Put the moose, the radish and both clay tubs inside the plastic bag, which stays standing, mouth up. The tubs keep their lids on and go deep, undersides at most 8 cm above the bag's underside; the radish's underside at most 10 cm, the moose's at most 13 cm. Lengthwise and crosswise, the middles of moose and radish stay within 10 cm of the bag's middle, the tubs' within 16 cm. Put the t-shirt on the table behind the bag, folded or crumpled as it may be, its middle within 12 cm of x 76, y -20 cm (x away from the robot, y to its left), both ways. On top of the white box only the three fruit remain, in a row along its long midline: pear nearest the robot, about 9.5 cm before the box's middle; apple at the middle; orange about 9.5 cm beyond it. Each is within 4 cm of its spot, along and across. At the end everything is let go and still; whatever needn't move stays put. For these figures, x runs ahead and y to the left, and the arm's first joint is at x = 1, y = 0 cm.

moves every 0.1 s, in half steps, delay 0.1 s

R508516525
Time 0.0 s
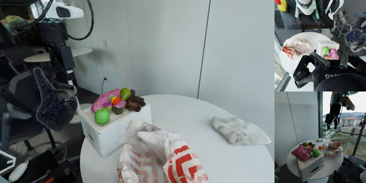C526 R438538355490599509432487572088e375471251

R516530550498498498500
R520540566
R523550580496498498500
R524550589496498498500
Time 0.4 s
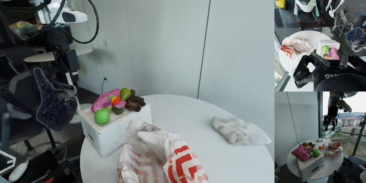C526 R440541360491599509431488571088e377469255

R524542587
R526540591496500498500
R526538593
R526536589496500498500
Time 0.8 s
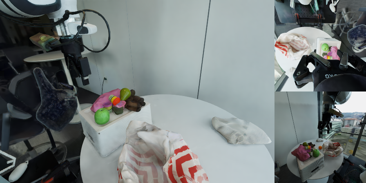C526 R443549371492599507429489570088e384465265

R528538589494500495500
R532540591494500495500
R532540587494500495500
R532542589494500495500
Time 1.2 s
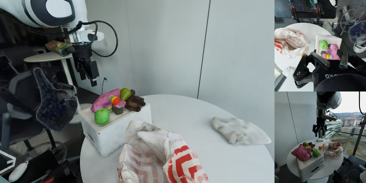C526 R446556382493600506429491569088e392462276

R534542591496500496500
R532540589497500494500
R534542591497500494500
R534544593497500494500
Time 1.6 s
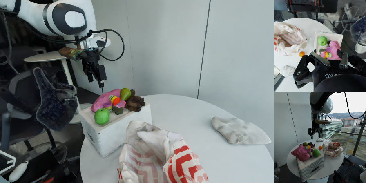C526 R449563393495600504427494569088e400462287

R532540589496500496500
R532542591496500496500
R532542591
R530540589496500496500
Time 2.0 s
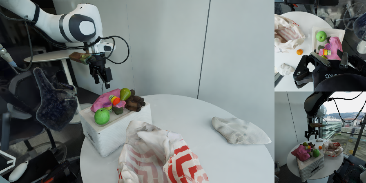C526 R453570404497600502427496568088e408464298

R524528570
R520522562
R519518556
R518514550498502496500
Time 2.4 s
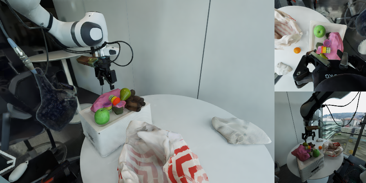C526 R456575412497600501426497567088e415467307

R516512546
R514510539
R513508535498500496500
R513506531
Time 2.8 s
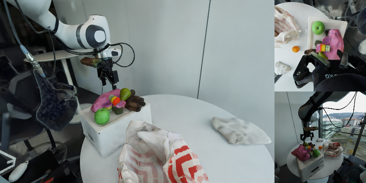C526 R457578417497600500426498567088e418470311

R511506529
R512506527
R512504525
R510500521
